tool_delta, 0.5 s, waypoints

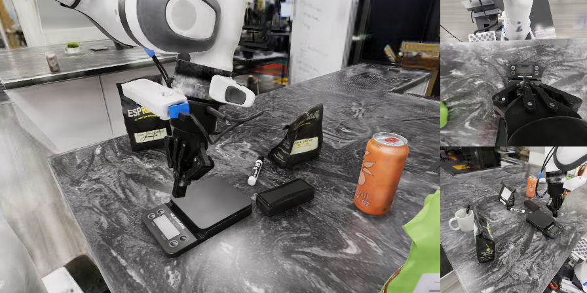R -82 296 401, -26 95 -18, -59 -1 81, 0. Camera 388, -2 47 88, 100 3 0

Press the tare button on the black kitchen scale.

R502473502501507499501
